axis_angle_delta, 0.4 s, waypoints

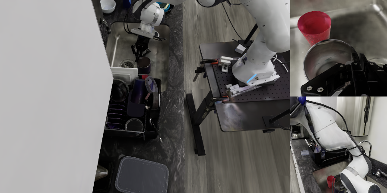R 596 -189 -47, 34 71 -62, 90 -43 0, 8. Camera 598 572 926, -3 -46 -89, -100 7 0

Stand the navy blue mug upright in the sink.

position: -0.4 0.0 -0.7; rotation: -0.45 0.67 0.59 0.8; gripper: 2.6
